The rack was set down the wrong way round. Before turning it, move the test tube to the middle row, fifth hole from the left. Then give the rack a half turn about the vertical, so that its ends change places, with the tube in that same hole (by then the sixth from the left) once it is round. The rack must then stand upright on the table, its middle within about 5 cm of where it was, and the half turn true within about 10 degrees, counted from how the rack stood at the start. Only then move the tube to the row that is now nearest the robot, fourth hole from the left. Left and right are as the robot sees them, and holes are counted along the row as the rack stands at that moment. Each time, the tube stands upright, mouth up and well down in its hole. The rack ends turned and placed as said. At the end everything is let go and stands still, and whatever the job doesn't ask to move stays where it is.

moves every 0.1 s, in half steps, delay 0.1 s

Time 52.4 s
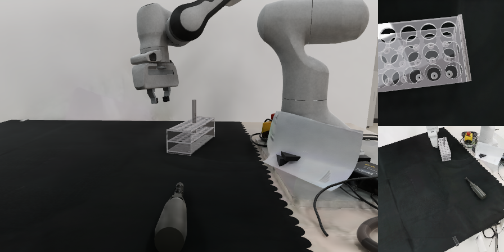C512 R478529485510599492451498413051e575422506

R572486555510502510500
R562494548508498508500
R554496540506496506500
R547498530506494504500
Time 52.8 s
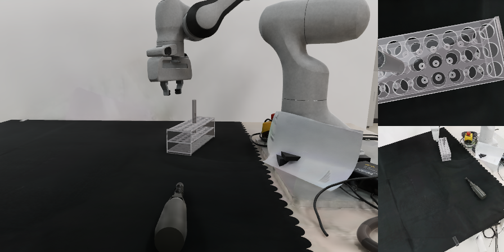C512 R486525495503600497446499416050e589418501

R541500520504494502500
R534502509504494500500
R530504505504492500500
R528504503504492500500
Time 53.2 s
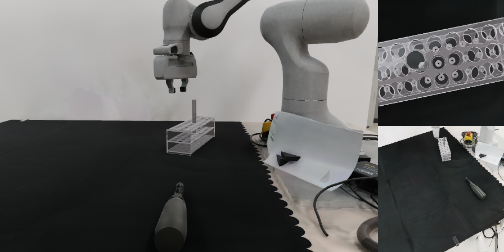C512 R490524500501600498445499416050e594417499

R528504503502492500500
R530504505502492500500
R530504505502492502500
R530504505502492502500
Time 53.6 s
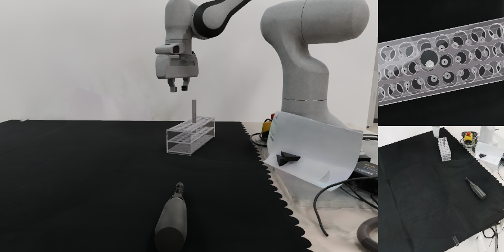C512 R491524503501600499445500417050e596417498

R528506497502492500500
R524508493500492500500
R520508487500492500500
R518508487500492500500
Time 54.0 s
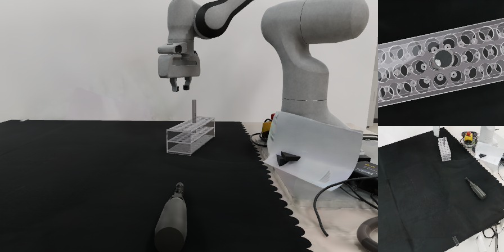C512 R492523504500600500445500417050e598417497

R518508487500492498500
R520508487500492498500
R518508489500492498500
R514506493
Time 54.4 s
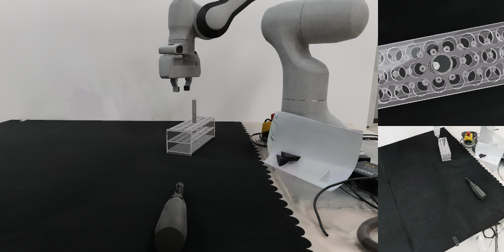C512 R493524503499600499446499416050e598417497

R508502498
R504500502
hold
hold
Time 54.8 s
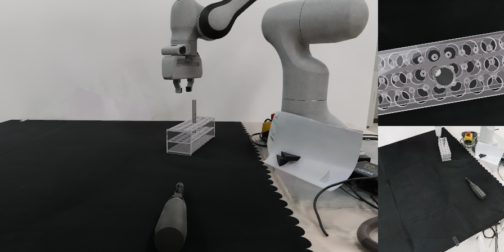C512 R495524502500600500448500414050e599416496

hold
hold
hold
R496500498
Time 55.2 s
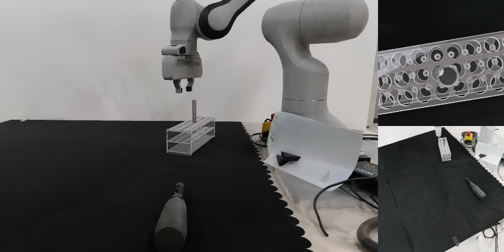C512 R495524503500600501448501414050e598415495

R508510490502502500500
R519520481506502500500
R531532473510502498500
R539538473514504497500
R539538477514504497500
R531538485512504500500
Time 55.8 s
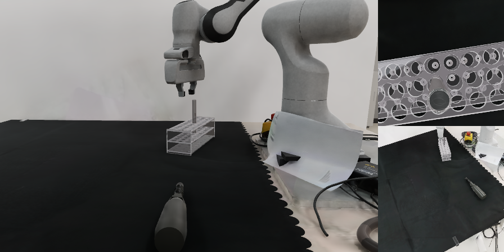C512 R498527499501600503449503414050e597413493

R524534493510504502500
R518530497510504502500
R512526498508504502500
R508524498506504502500
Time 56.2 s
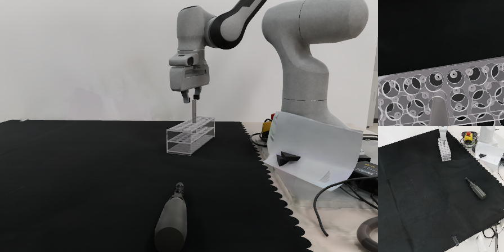C512 R502532497502600506449506414050e596411491

R504524498506504502500
R500526498506502502500
R498522498506502500500
R496516496506502500500
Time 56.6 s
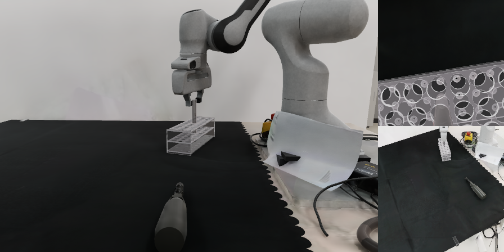C512 R503534497502600506449506414050e595411492

R494510498506502500500
R494506500506502502494e494506510
R494506502506504502494
R494506502506504502487
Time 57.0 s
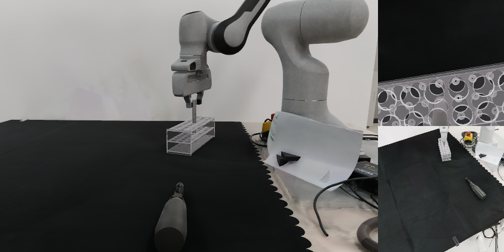C512 R503535497502600507449507414043e594411492

R494506500504504502487
R494504498502502502487
R496500500500500502488
R496498502500500500487
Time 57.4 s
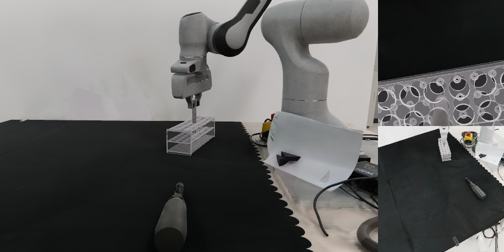C512 R503536497502600509448509415021e593412493

R498498504500500500489
R498498502500500500491
R498498502500500500495
R500498500500500500495
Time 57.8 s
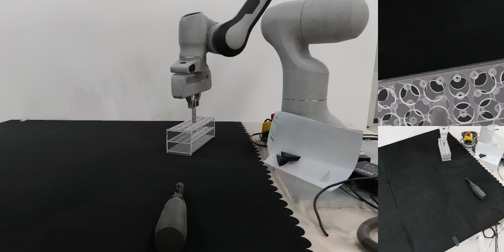C512 R503536497502600509448509415015e593412493

R500500500500500500495
R500500500500500500504
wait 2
R500482500
R502466498
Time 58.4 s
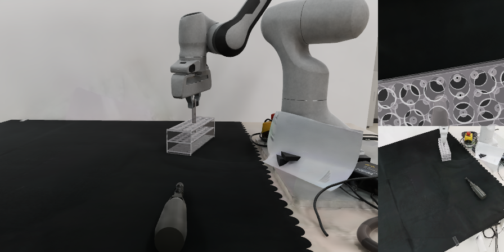C512 R503536497502600509448509415015e593412493

R504444496
R508430492496502498500
R511426486492502496500
R515426481490500496500
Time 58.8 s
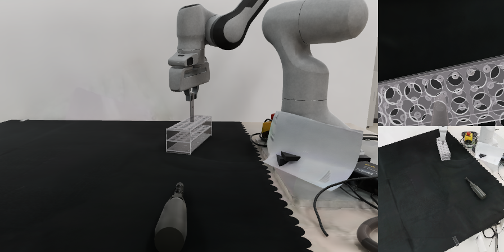C512 R501529498502599513447512416015e597411490

R517428477488498498500
R517428475488496498500
R517428473488496498500
R517428471488496498500
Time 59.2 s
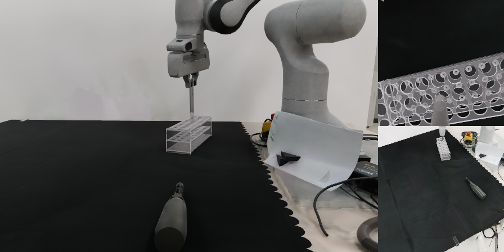C512 R501518498502599514446513417015e605412487

R518450453482494501500
R520472439478494503500
R522492439478494503500
R524512441480494501500
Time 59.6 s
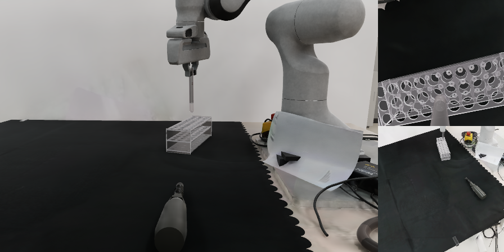C512 R501510495501599511446510417015e611415486

R526522447482496501500
R524526453482496501500e520518503
R520526457482498501500e518516505
R515522463484498503500
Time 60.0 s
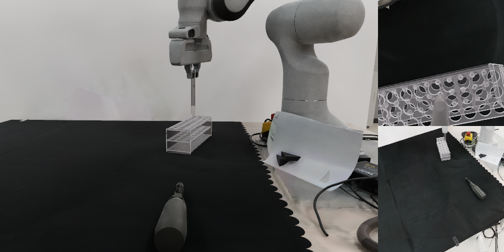C512 R502512490501600507447507415015e613417487

R511520468486498503500
R509522472488498502500
R509524476490498500500
R509524478490498500500
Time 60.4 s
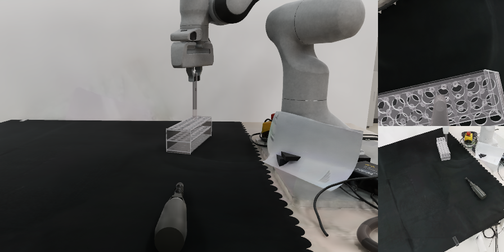C512 R503514488500600504447503416015e614418488

R505518480492496500500
R503514482494496500500
R503510482496496500500
R503510484496496500500e502504504
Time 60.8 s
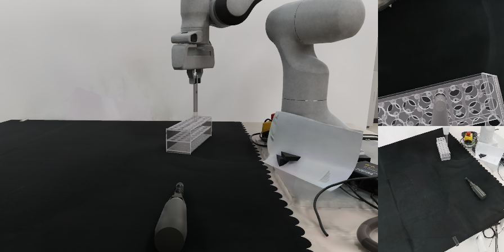C512 R504516487501600502446502416015e614418489

R503510484e502504504
R503510486
R503508486
R502504490
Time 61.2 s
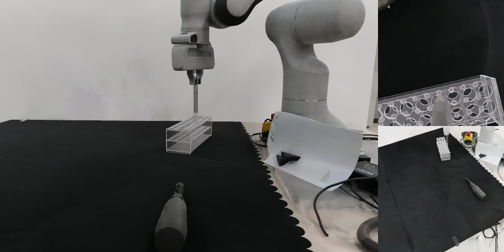C512 R504517486501600501447501415015e613418489

R502502496
hold
hold
hold
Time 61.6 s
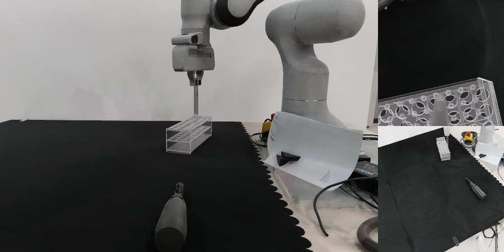C512 R504517485501600500447501415015e613418489

R498498508
R496498512
R495498518
R495496524
R493496524
R493494520
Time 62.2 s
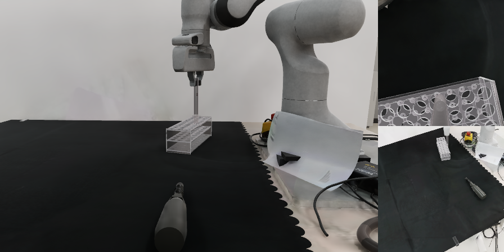C512 R504518486500600500447500415015e614419489

R495496514
R494496510
R494496508
R494496508
R496496508
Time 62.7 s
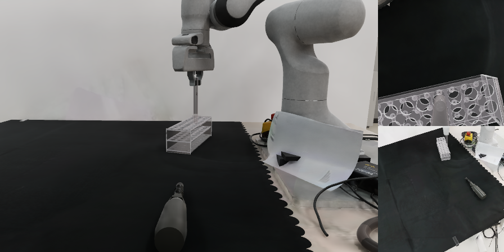C512 R504518488500600500447500415015e614419489

R496500506
R496504504
R498508502e496506510
R500510502e496506510
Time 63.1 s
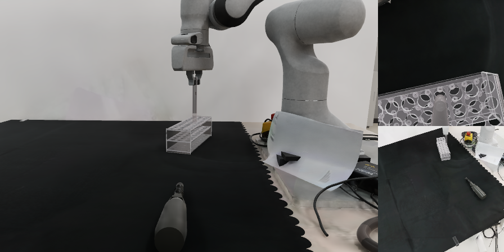C512 R503517489500600500448500415015e613419490

R500510502
R502510500
R500508500
R500508498
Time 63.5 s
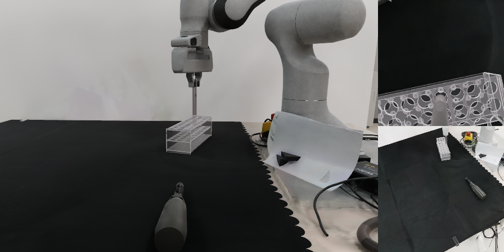C512 R503519489500600500448500414015e612419491

R500512498
R498516498502502502500
R498520500
R500522498
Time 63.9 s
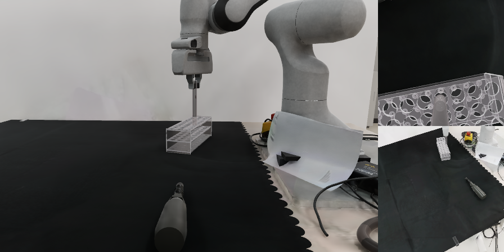C512 R503520489500600499449499414015e612420492

R500522498
R502522498504506500500e484496507
R502524498504506500500e482494505
R500524498504506500500
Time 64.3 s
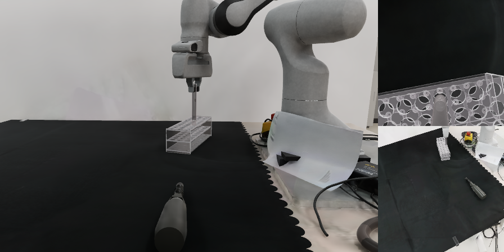C512 R503523489499600499450499413015e611421494

R500524496504506500500
R500522498504506500500
R502516498504508498500
R502516500504508498500
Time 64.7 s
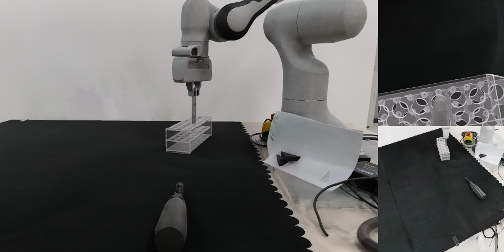C512 R503526489499600498450498413015e610422496

R502518502506508498500
R500522502506506498500
R502524502506506498500e472484501
R502524504506506498500e472484501
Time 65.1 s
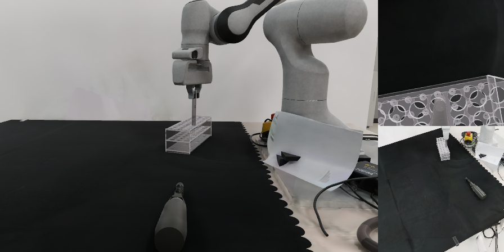C512 R503529488498600498450497413015e609422497

R500522504506508498500
R500522504506508498500
R500522504506508498500
R500522506506508498500
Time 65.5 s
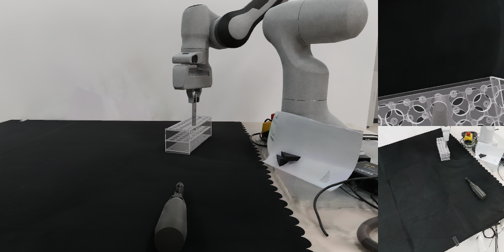C512 R503532488498600498450497413015e607423499

R500522506506508498500
R502514506506506498500
R502512506508506498500
R502508506508506498500
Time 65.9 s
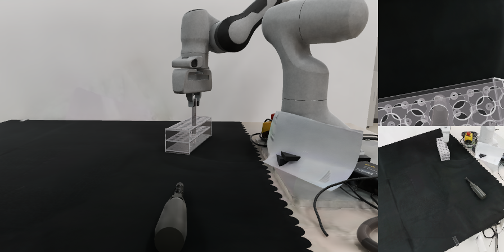C512 R503535488499600497450497413015e605423500

R502510506508508498500e480484495
R502510506506508498500e480484495
R502512506506508498500
R502510506506508498500
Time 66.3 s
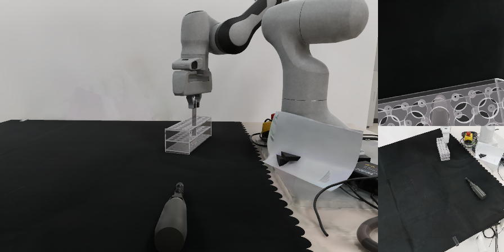C512 R503536488499600498450498413015e604424501

R502510506506506498500
R502512506506506498500
R500500500500500500500
hold
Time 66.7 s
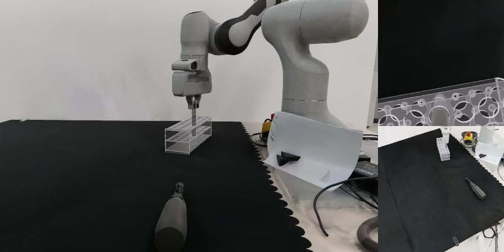C512 R503536488499600498450498413015e603424501

hold
hold
R502500500500500500540
R502500500500500500540
R504500500500500498539
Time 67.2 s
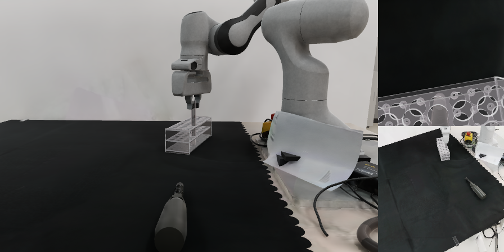C512 R502536488498600498451497413034e603424501

R504500500502500498517
R504500500
hold
hold
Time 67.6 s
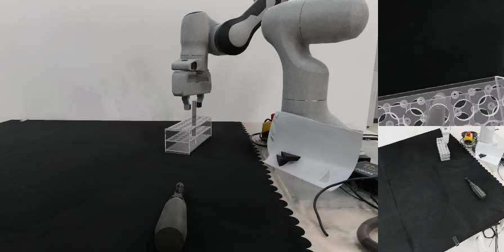C512 R502536488498600498451497413061e603423501

R502500496
R502482496498502498517
R500466496498502500517
R500430498500500500510
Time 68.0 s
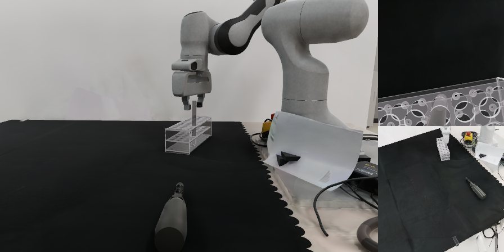C512 R502536488499600498451498413073e603422500

R506404504
R512384508
R514376507
R514394505
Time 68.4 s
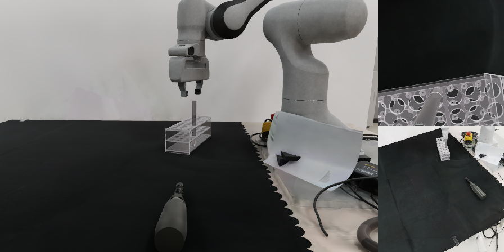C512 R501523487501600500451500413077e607419494

R512410504494502504500
R512440506492502506500
R510462508492502506500
R508474510494502504500
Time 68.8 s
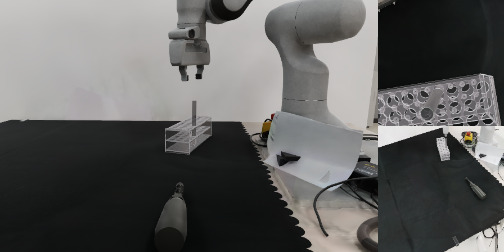C512 R502513487501600501451501413077e613419490

R508480510494502504500
R508482510494502504500
R508482510494502504500
R506482510494502504500
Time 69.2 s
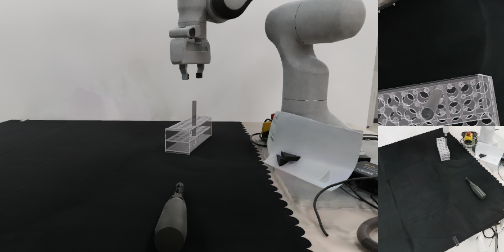C512 R502512487501600500451500413077e615421491

R502484506496502504500
R500486502
R498492498
R498498498
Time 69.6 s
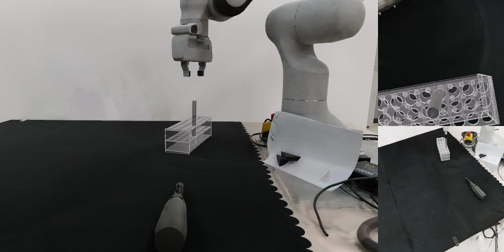C512 R503510488499600498450498413077e618424491

hold
R500504500
R500504500
R500504500
R500504500
R500504500
R500504500
R500504500
R500504500
R498504500
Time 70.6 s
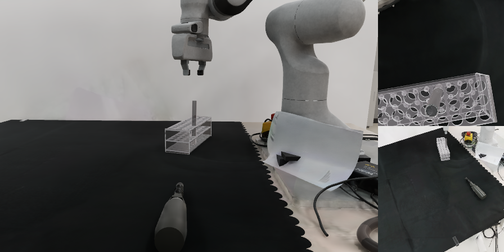C512 R503510488499600497451497413077e619425492

hold
hold
R496500498
R496500498
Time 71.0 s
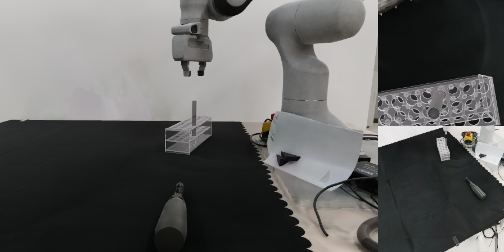C512 R503510488500600498451499413077e618424491

R496498498
R496498500
hold
hold
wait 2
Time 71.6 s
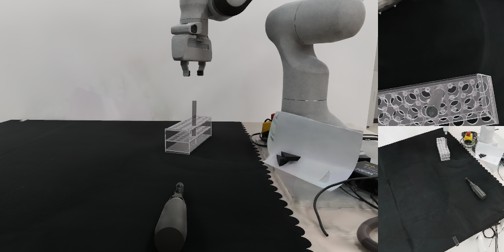C512 R503510488500600498451498413077e618424491

hold
hold
hold
hold
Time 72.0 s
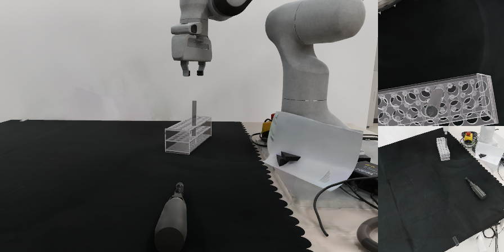C512 R503510488499600498451498413077e618424491

hold
hold
hold
hold
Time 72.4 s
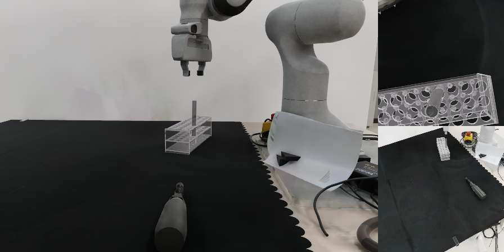C512 R503510488499600498451498413077e618424491

hold
hold
hold
hold
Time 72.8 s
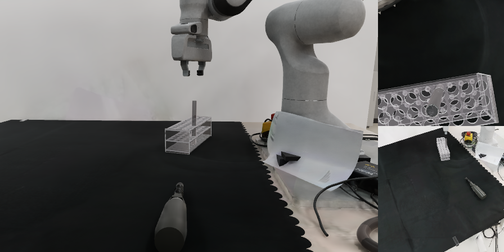C512 R503510488499600498451498413077e618424491

done
